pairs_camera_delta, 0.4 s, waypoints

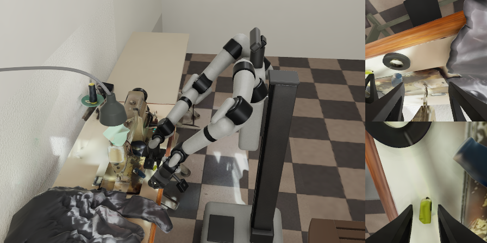R -131 215 1854, 0 83 56, -98 -11 16, 29. L -105 259 1665, -40 58 71, -47 53 -71, 51. Camera 1237, 0 -83 -56

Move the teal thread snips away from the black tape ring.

R: position x=+0 y=-37 z=-8 rotation rx=+0.7 ry=-0.5 rz=+0.4 grip=+14 | L: position x=+0 y=+0 z=+0 grip=+1
